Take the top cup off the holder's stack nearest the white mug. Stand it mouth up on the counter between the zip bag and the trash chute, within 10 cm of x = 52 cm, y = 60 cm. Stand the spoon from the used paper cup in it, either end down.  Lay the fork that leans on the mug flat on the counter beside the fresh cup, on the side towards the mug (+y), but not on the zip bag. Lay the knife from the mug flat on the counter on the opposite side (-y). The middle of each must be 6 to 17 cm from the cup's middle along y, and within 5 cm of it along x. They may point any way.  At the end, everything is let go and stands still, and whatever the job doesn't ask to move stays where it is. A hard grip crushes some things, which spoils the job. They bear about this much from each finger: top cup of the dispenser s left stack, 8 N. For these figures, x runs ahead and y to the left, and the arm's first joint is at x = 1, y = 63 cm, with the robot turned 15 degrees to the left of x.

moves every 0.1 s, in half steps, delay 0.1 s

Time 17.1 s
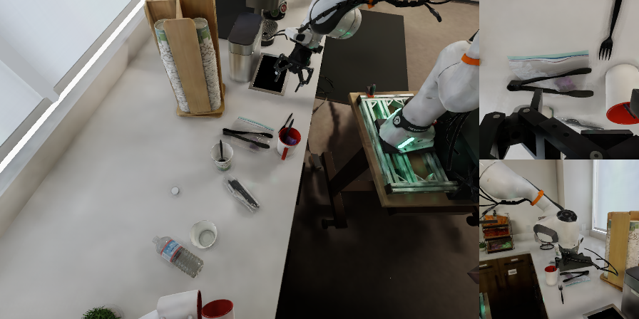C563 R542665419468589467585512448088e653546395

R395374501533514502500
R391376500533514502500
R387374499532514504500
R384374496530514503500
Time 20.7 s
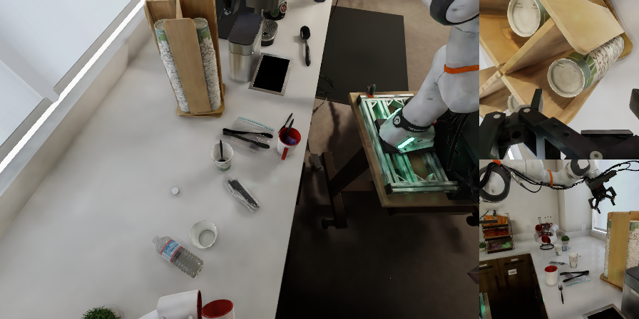C563 R476596429463589527573545449088e617565396

R505502497
R505502497
R505502497
R504502499
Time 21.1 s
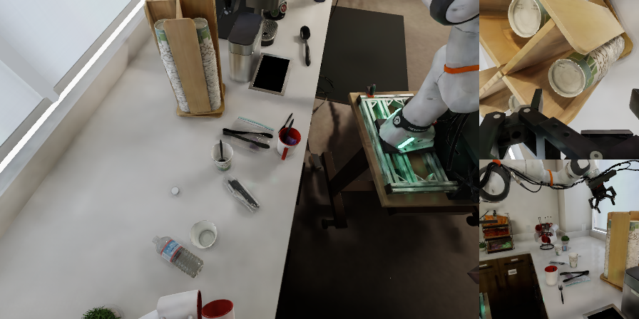C563 R476596429463589527572545448088e617565396

R504502499
R504502499
R491522503496502501500
R478540510490504499500
R461560517485504500500
R445574523481504500500
R439570521479504502500
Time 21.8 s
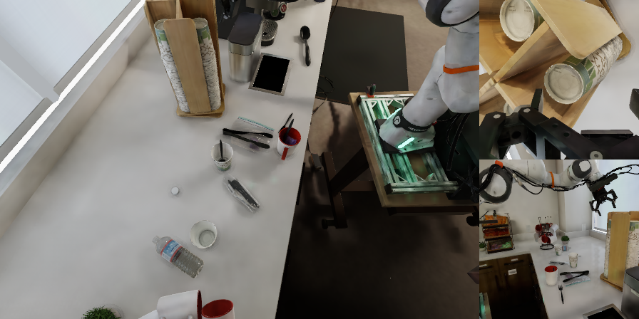C563 R475603430466591525572542445088e614568397

R440568517480502502500
R446566513481502500500
R456556506483500501500
R466548502485498502500
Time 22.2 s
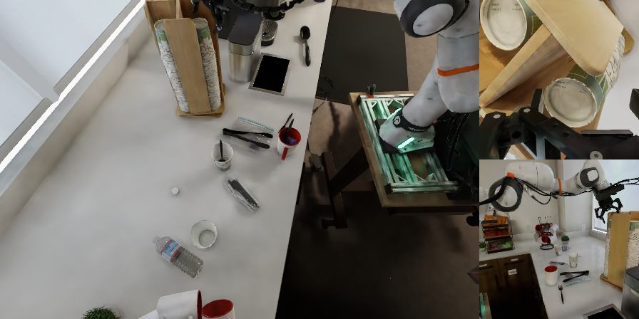C563 R469615434468592521571538441088e608575400

R476534497487496500493
R485522493487496500493
R495510488486496498495
R505504483487496496500
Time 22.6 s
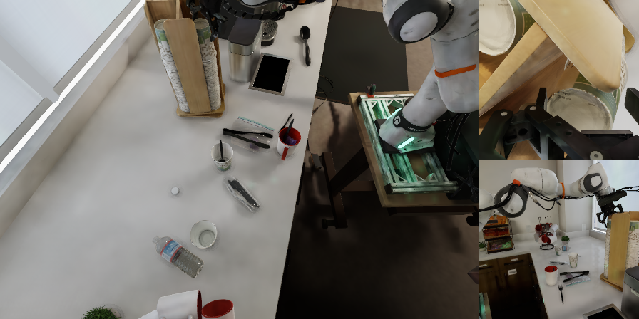C563 R468620434470593519571535439080e605579401

R510496480487496496500
R511490478486494498500
R513486479486494498493
R517480478487494496493
